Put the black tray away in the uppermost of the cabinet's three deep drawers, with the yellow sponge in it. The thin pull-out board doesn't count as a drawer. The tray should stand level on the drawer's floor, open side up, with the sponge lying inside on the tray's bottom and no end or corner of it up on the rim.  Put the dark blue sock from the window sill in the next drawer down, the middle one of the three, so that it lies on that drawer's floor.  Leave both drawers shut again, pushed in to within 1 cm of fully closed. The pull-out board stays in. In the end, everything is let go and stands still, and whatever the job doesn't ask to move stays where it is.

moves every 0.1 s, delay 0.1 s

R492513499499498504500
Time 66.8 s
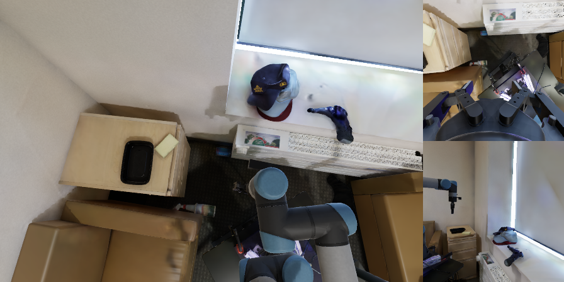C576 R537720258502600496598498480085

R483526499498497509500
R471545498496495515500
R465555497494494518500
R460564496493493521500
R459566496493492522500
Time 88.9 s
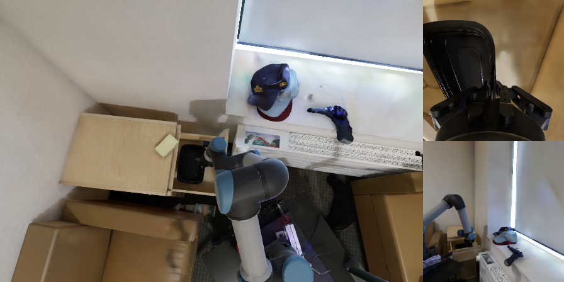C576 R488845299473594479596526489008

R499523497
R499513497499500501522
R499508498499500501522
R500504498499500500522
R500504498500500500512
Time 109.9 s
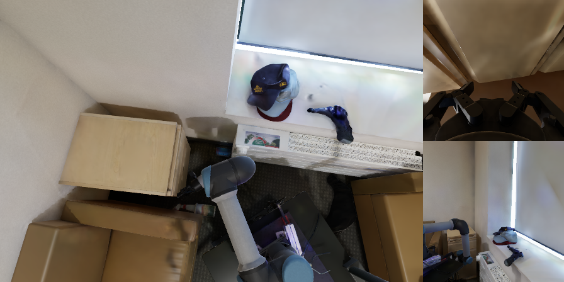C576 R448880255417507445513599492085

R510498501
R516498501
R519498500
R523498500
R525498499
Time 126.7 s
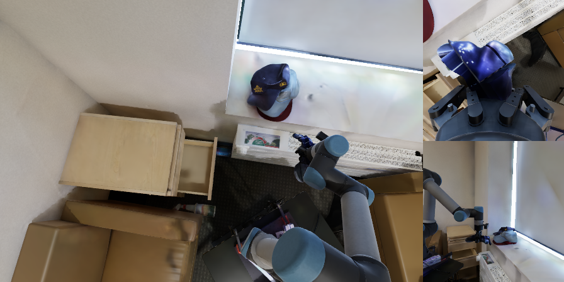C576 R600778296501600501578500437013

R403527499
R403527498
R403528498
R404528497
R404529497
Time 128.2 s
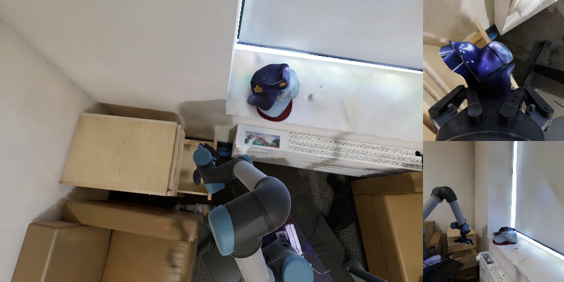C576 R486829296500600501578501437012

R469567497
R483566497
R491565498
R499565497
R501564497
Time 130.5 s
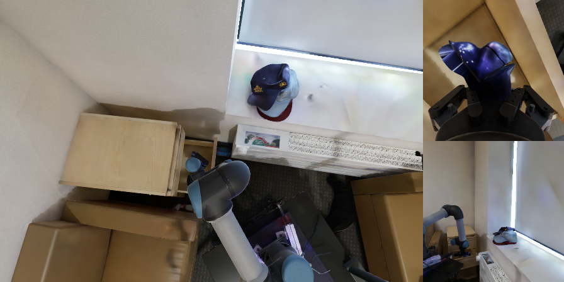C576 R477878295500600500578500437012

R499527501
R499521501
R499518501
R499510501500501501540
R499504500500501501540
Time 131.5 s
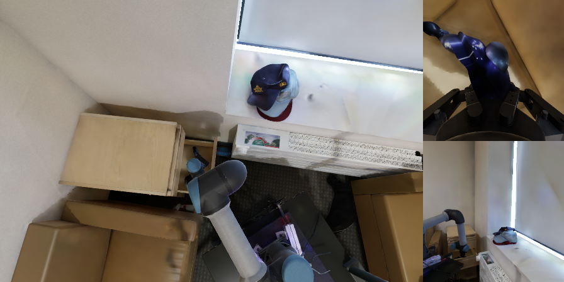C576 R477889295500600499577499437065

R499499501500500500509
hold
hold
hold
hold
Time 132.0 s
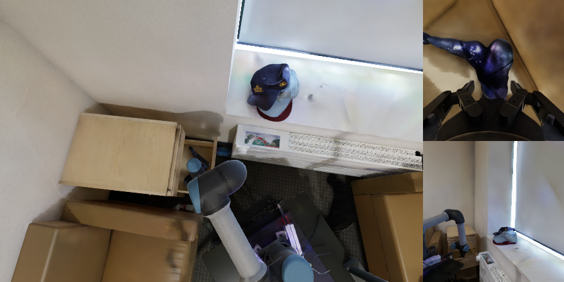C576 R477889295500600499577499437080

hold
hold
hold
hold
hold
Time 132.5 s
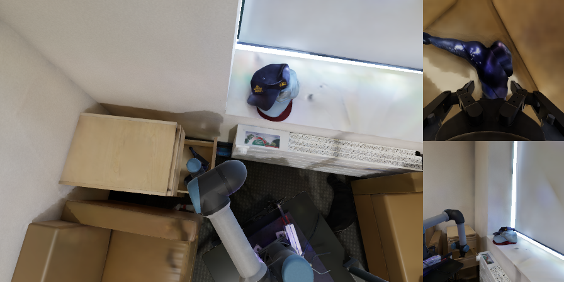C576 R477889296500600499577499437080

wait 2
R501486500
R501473499
R501457499500499500500
R501452499500498501500
R506456497501489503491
R512464495501481505491
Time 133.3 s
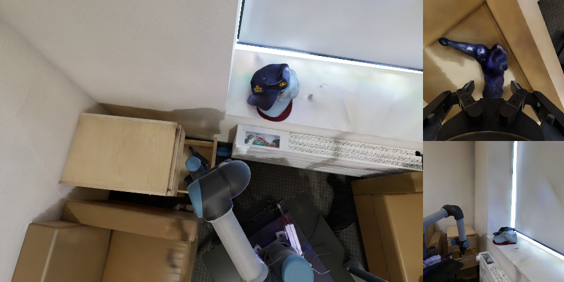C576 R477874295499600500579500439080

R516473493502475507482
R517475493502474507491
R517477493502473508482
R517477493502473507491
R517477493502473508482
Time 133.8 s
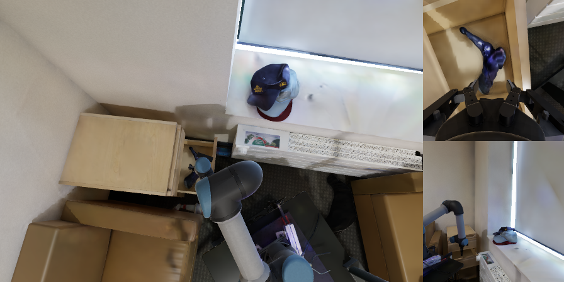C576 R483861293489599500596511474058

R517477493502473507491
R523479492502474507478
R528481491502475507487
R545494491501483505468
R558505492500489503480
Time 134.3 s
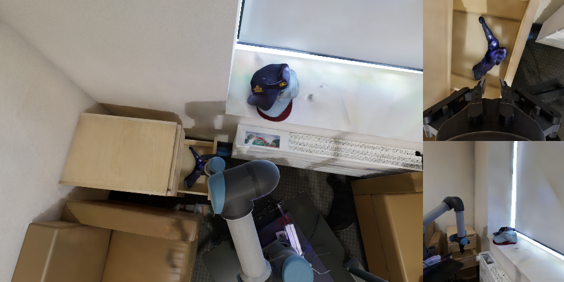C576 R493852289478598496596522514032

R558521493500497501469
R548530493500498501478
R525540495499500500488
R511545496
R499545497
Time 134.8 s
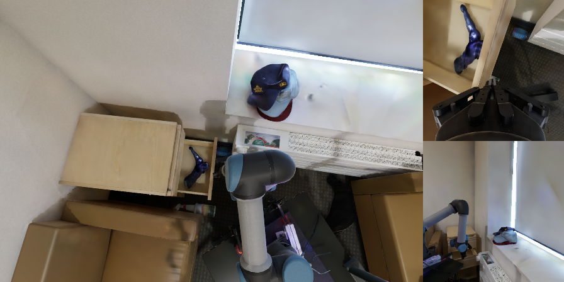C576 R512862287477597495595524521002

R499541497
R499525497
R501512497
R501503497
R501502497
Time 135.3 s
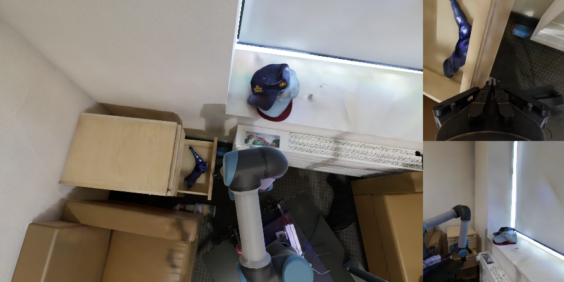C576 R512874287477597495595524521002

R501502497
R501502497
R501502498
R501501498
R501501499
hold
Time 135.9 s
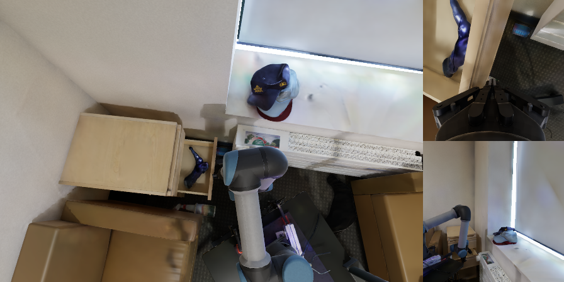C576 R512874287477597495595524521002

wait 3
R493500501
R486501501
R479501502500501502499
R477500502500501503499
R464500504499500507499
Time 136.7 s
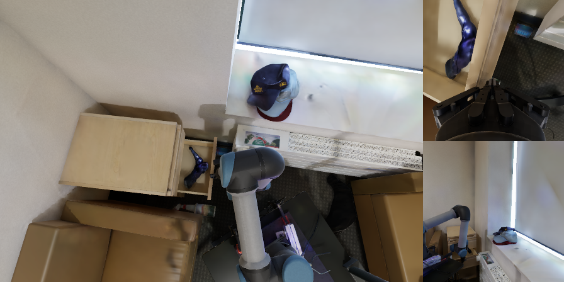C576 R508875287476597495595525520002

R453500505498500511499
R441501507497500515499
R439501507497500516499
R436501507497499516499
R437500507497499516499
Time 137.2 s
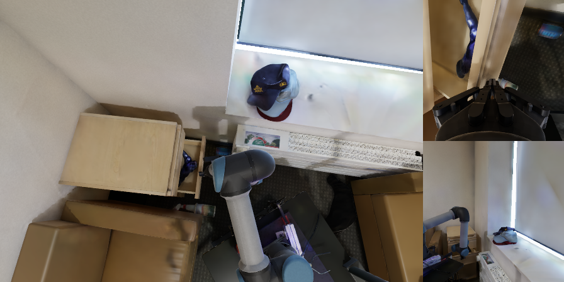C576 R485875290458590491588543518002

R440500506497500515499
R444500506497500514499
R458500504498500509499
R469499502499499506499
R480499501
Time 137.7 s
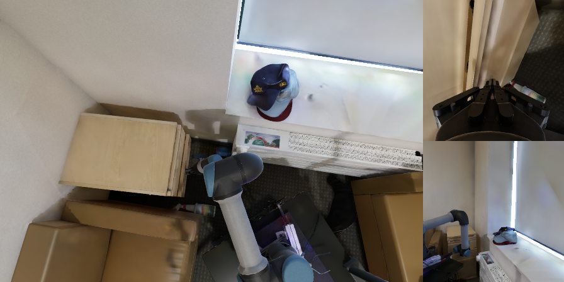C576 R462876292441580488578560516002

R482499501
R489499500
R494499500
hold
hold
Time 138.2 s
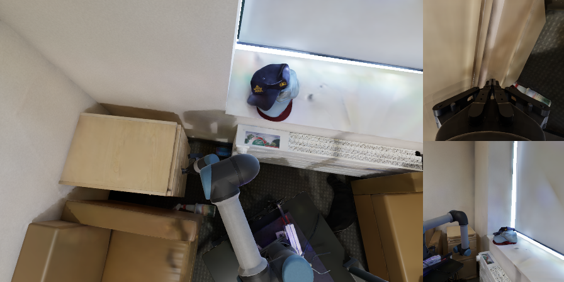C576 R457875293440579487577562516002

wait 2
R511498498500500500514
R523497497500500500511
R532485497500500500536
R531473499501500500524
R530460499501500500540
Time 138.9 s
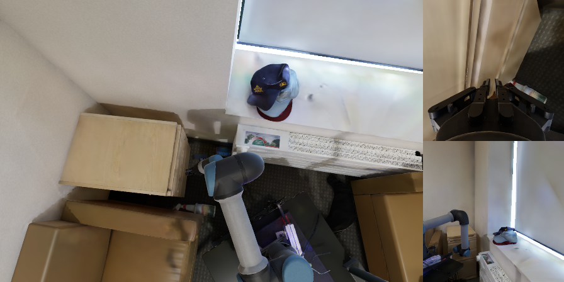C576 R465873291440579487577561516019

R529456500501501500540
R525459500500501500540
R521464501500500500536
R512479501500500500524
R505489502501500501512
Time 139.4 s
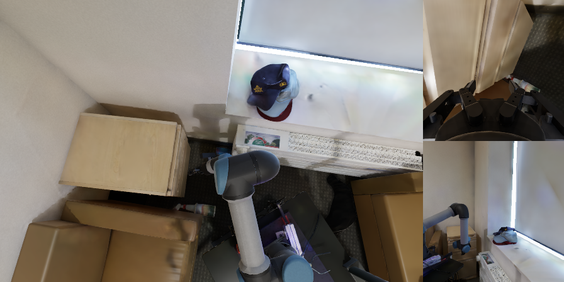C576 R476857290440579487577561516079

R501498502
R501499501
hold
hold
hold
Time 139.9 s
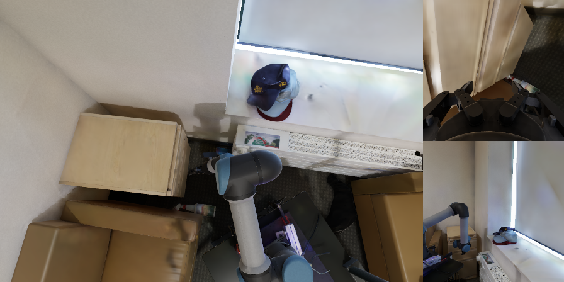C576 R477855290439579488577562517085

hold
hold
hold
hold
hold
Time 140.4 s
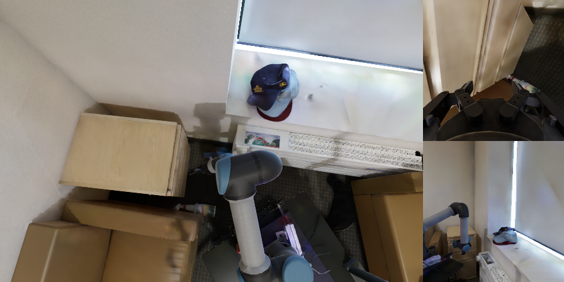C576 R477855290439579488577562516085

hold
hold
hold
hold
hold
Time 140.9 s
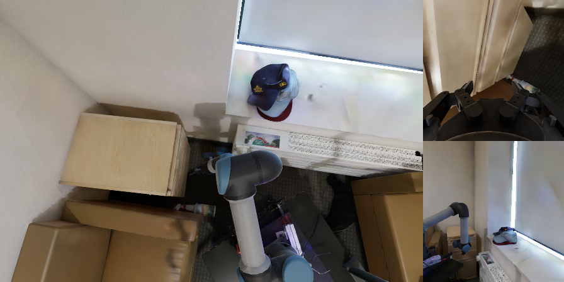C576 R477855291439579488577562516085

done
